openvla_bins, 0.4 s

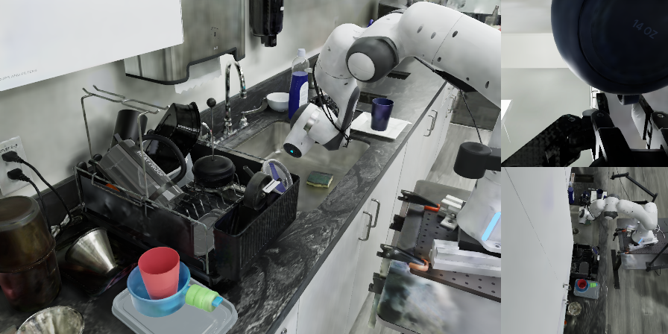R 318 -270 1521, 53 -63 57, -84 -29 46, 22. Camera 776, 1 -87 -49

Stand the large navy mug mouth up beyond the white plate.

128 129 128 128 128 127 68
